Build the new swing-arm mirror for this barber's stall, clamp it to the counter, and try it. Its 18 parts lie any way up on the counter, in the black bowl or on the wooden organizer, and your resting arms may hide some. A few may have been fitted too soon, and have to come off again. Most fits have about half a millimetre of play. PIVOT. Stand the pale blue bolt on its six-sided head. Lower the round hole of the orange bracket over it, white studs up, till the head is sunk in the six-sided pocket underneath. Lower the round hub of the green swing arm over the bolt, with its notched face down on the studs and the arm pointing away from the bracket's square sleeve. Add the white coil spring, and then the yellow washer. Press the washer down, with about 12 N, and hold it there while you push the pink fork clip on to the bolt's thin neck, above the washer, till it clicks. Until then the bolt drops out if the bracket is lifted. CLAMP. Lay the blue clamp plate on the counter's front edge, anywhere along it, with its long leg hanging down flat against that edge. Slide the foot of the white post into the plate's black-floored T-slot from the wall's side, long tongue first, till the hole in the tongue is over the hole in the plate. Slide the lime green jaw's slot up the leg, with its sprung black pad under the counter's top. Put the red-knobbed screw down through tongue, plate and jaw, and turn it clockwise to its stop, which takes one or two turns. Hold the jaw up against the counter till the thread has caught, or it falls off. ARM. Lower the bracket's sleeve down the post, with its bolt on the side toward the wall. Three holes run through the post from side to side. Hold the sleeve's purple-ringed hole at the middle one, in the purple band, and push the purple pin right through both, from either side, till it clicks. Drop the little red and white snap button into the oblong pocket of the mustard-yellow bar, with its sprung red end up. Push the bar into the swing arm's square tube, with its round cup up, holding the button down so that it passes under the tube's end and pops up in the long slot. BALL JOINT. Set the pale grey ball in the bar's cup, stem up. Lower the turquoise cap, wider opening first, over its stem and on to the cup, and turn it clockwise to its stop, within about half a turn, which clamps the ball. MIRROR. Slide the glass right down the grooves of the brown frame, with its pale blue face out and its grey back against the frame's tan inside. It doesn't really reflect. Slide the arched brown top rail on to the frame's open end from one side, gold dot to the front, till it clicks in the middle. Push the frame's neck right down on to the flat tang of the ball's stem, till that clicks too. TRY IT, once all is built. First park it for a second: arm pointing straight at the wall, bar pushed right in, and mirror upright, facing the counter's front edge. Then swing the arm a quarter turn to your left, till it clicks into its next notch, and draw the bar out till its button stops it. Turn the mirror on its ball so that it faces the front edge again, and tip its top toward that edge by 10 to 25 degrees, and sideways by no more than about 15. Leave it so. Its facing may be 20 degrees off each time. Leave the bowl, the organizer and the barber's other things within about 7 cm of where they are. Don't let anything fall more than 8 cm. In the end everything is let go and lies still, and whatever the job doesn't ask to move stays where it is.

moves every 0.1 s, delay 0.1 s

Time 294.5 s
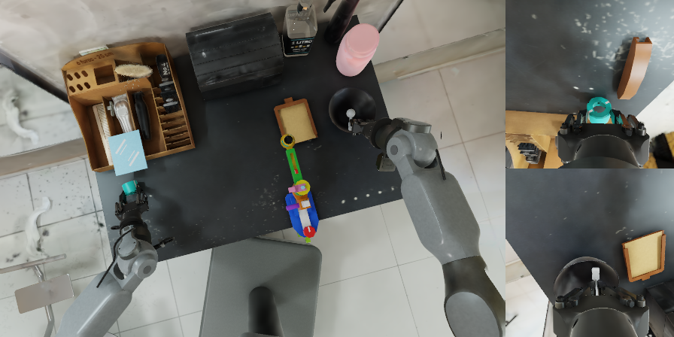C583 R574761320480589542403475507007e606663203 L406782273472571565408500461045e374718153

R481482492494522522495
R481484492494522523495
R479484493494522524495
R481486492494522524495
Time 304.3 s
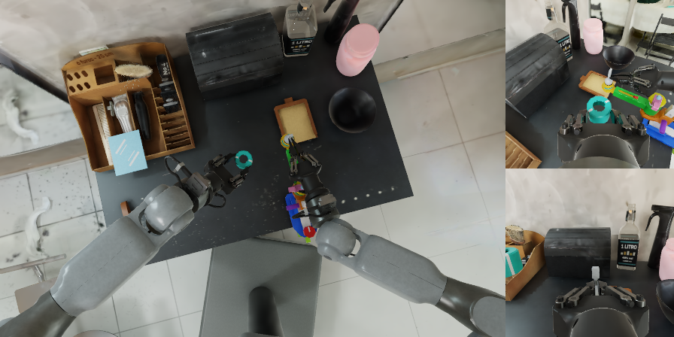C583 R528751305468533589594501534018e628694198 L496737288551571548570498429045e396663194

hold
hold
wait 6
R503496491 L507497504
R507493482 L513495508
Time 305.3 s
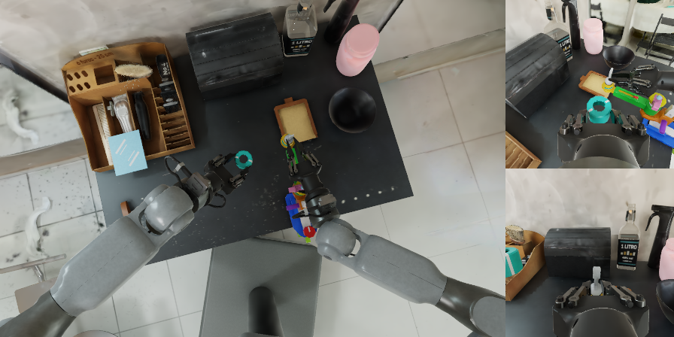C583 R528750304468533589594501534021e631693195 L497737288551571548570497429045e399661195

R529487475 L527490518e533472517
R550484473 L537488524e546466523
R569484486 L542488528500501500490
R574487497 L543490530
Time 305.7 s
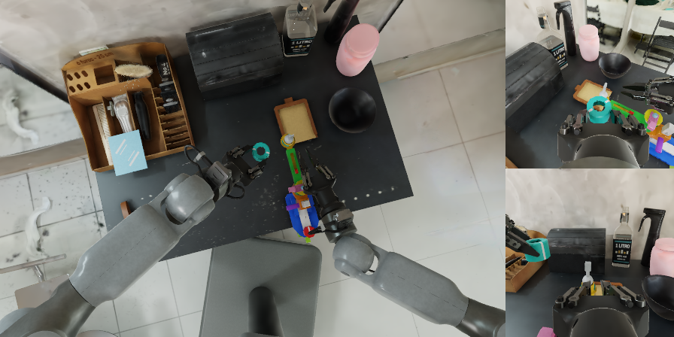C583 R542746294466533588593500536021e640692182 L512733295552571547569497428045e413652203

R561491504 L543497530e550487527
R543494505 L543502529e551490525
R519497503 L526510520
R509498502 L511514512
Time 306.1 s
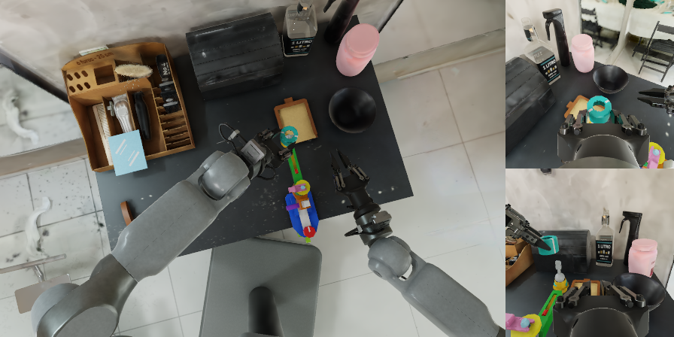C583 R559744296468533589594501534021e647693167 L528734304553571547569497427045e428649212

L502508506
L500503502e505498501
L499499502e503497499
hold
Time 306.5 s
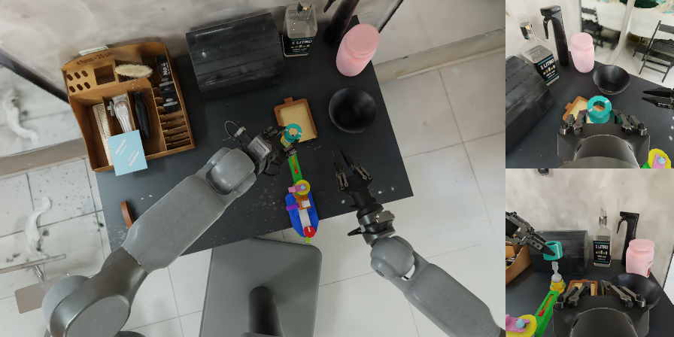C583 R560744296468533589594501534021e648693166 L529736305553571547569496428045e431649214

hold
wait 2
R500501500500495500500
R500501500500491500500
R507503501500488500500
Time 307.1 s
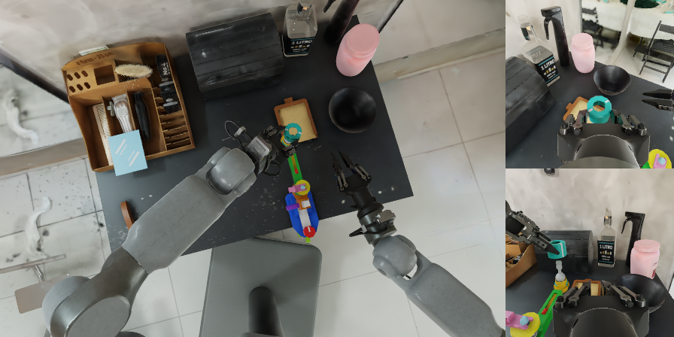C583 R558744295461533586591501541021e648694165 L529736306553571547569497428045e431649214

R507504501500484500500
R513507503500483500500
R514508504500483500500
R514509504500483500500
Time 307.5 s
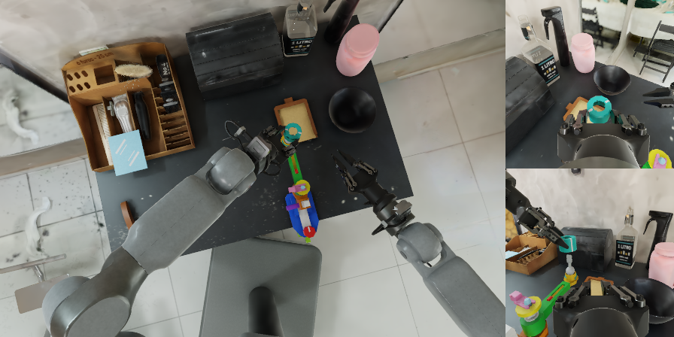C583 R560745294439532572577501564021e649695163 L529736306553571547569497428045e431649214

R512512504500482499500
R510511504500481499500
R508510504500481499500
R505508504500485499500
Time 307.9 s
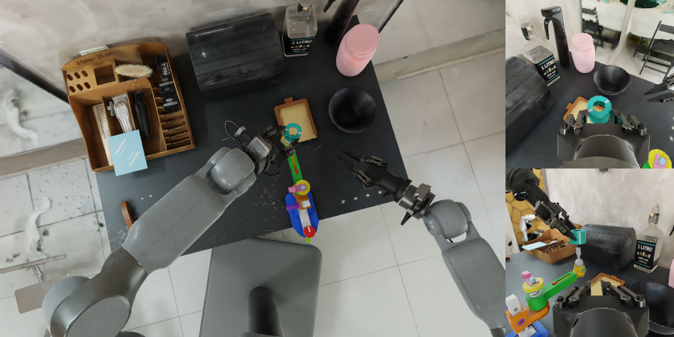C583 R563748294421532552555500583021e647695169 L529736306553571547569497428045e431649214

R502506504499489499500
R498503503500494500500
R498500504
R497500500
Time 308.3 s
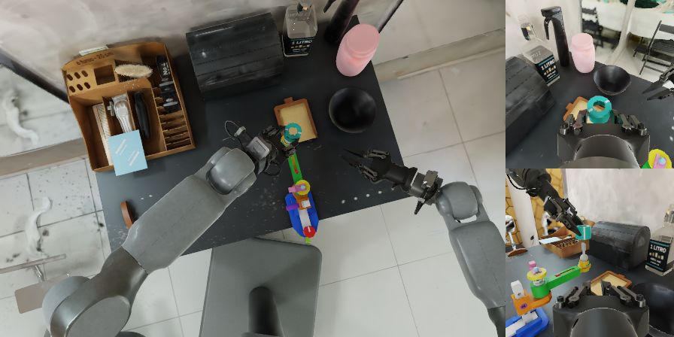C583 R564750295417533544547500588021e644695175 L529736306553571547569497428045e431649214

R498499500
R498499500
R498499500
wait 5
L501505500500508500490
L501510500501516500490
L497515502500509500490
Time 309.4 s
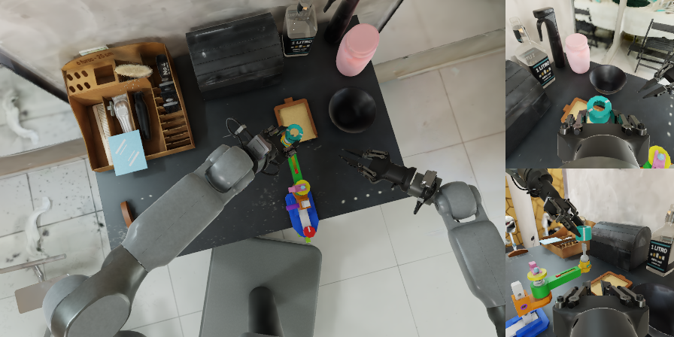C583 R564750295416533544547500588021e644695176 L529737305558571541560497420045e431650215

L498516502
L502514499e507499503
L502516498e508499503
L501515497
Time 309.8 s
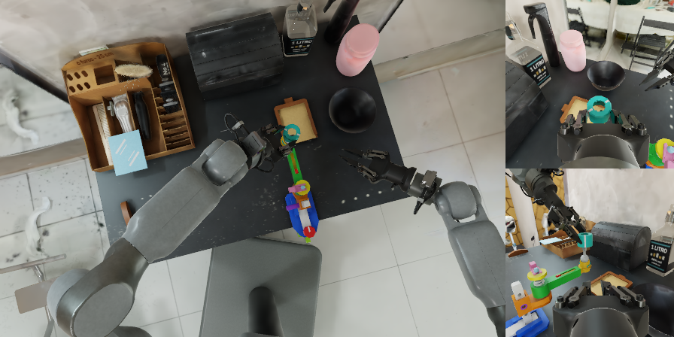C583 R564750295416533544547500588021e644695176 L529743306558571540559497419045e432653217

L501512498
L501511498
L501510498
L501509498
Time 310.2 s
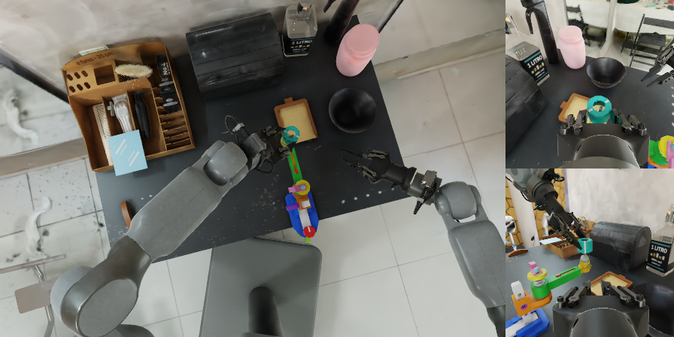C583 R564750295416533544547500588021e644695176 L529747306558571540559497419045e433654218

L501509498
L501506499
L501504499
L501501499
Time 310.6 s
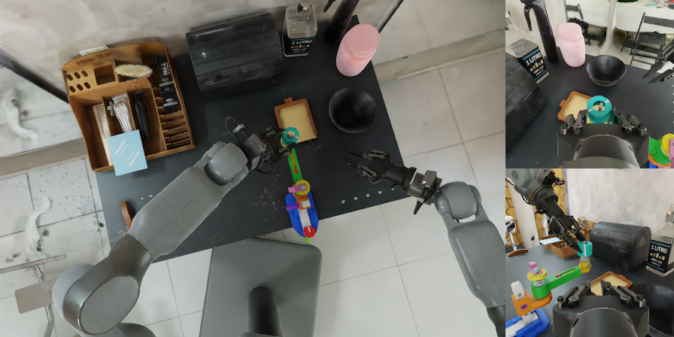C583 R564750295416533544547500588021e644695176 L529749306558571540559497419045e433654219

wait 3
L500504499
L500508498
L499511498
L498511499
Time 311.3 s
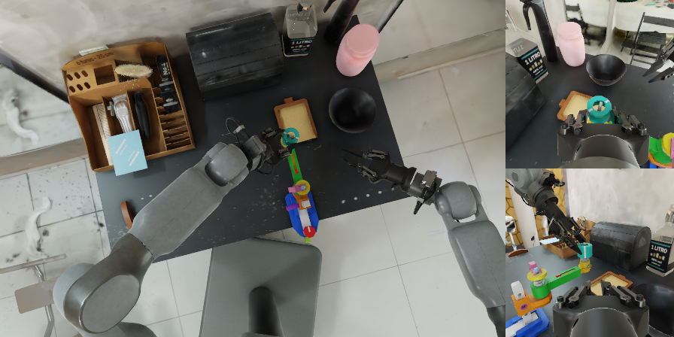C583 R564750295416533544547500588021e644695176 L529751305558571540559497419045e433655219

L498509500
L498509500
L499508500
L499508500
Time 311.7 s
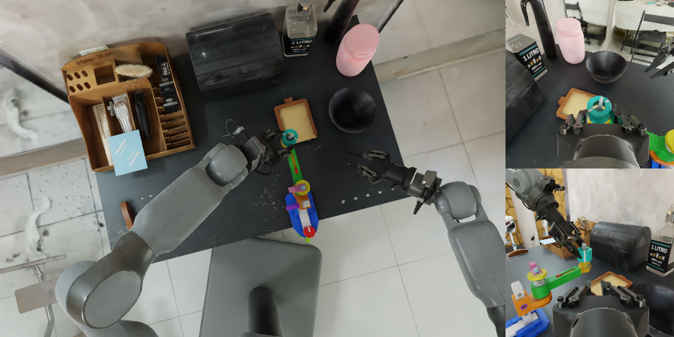C583 R564750295416533544547500588021e644695176 L529754306558571540559497419045e433656220

L500507500
L500507500
L499507500
L499507499
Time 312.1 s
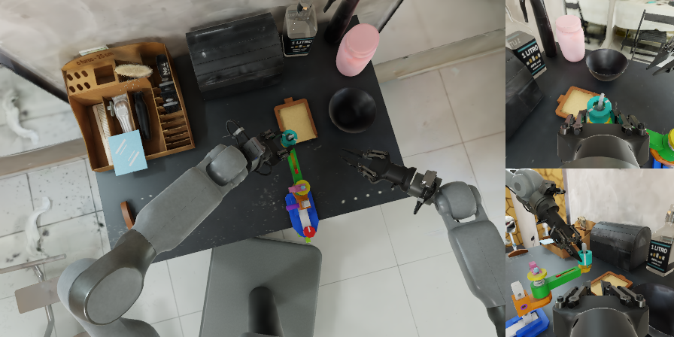C583 R564750295416533544547500588021e644695176 L528756306558571540559497419045e433657221

L500507499
L500506499
L500506499
L500505500
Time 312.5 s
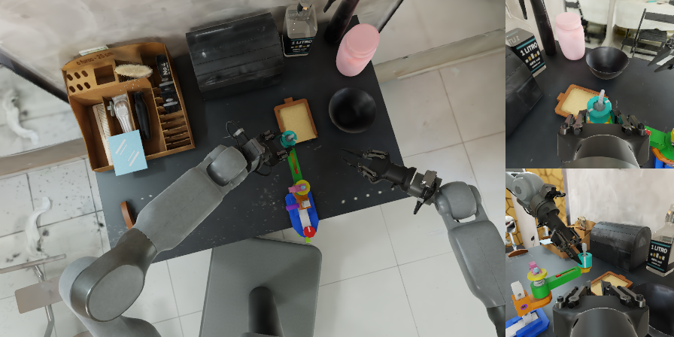C583 R564750295416533544547500588021e644695176 L528758306558571540559497419045e433658222

L500504499
hold
hold
hold
